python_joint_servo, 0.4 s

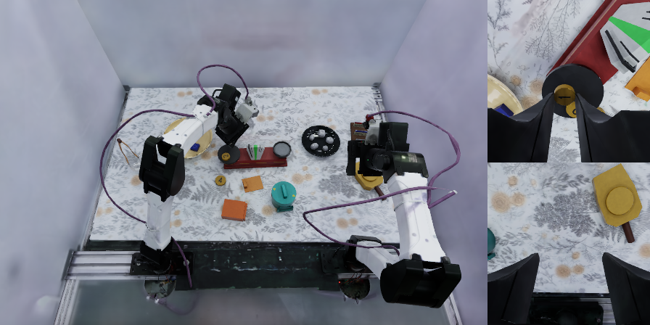R joints -6 60 59 -54 -4 -4, 244 -322 193, 57 0 -82, -1 -100 0, 71. L joints -27 122 106 -53 8 22, 411 84 100, 25 -28 -93, -77 -64 -1, 22. Camera -174 26 968, 50 1 -87, -1 -100 -2
right.servo_j([-0.108, 1.047, 1.029, -0.945, -0.069, -0.070])
right.gripper.move(0.071)
left.servo_j([-0.476, 2.125, 1.842, -0.933, 0.141, 0.384])
left.gripper.move(0.022)

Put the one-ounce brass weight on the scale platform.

right.gripper.move(0.070)
left.servo_j([-0.486, 2.164, 1.808, -0.901, 0.131, 0.380])
left.gripper.move(0.000)
